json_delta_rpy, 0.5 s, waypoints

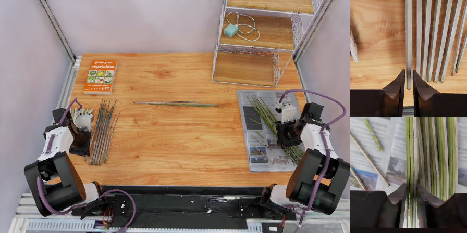R 250 -396 46, 42 11 -90, 25 -97 0, 13. L 200 389 33, 26 -2 -97, -7 -100 0, 6. Camera -168 8 960, 50 2 -86, 2 -100 -2

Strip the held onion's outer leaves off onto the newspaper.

{"right": {"position": {"x": -1.3, "y": -0.3, "z": -11.8}, "rotation": {"roll": 0.7, "pitch": 0.5, "yaw": 1.1}, "grip": 0.13}, "left": {"position": {"x": -6.7, "y": -2.5, "z": -8.6}, "rotation": {"roll": 0.0, "pitch": 1.0, "yaw": 1.0}, "grip": 0.04}}
